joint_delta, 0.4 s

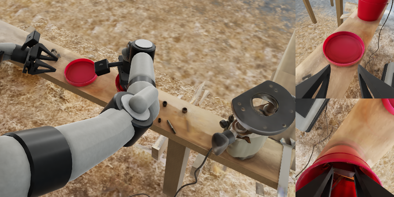R joints -53 5 -54 -46 -28 -12 -74, 533 -13 68, -11 15 -98, 79 61 1, 34. L joints 4 37 9 -92 10 3 -69, 499 262 59, 44 -77 -47, -87 -50 1, 47. Camera -14 -384 921, 51 27 -82, 47 -88 0

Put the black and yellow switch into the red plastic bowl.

R507496501510489498505466 L500500500500500500500501
